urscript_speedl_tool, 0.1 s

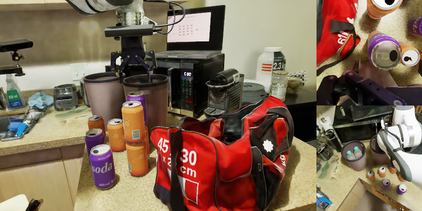R -86 163 694, 0 100 -10, -100 0 4, 89. Camera 438, -2 33 94, 100 5 0

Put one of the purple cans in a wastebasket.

speedl(in_tool([-0.001, 0.003, 0.110, 0.00, 0.00, 0.00]), a=5)
rq_move(0)
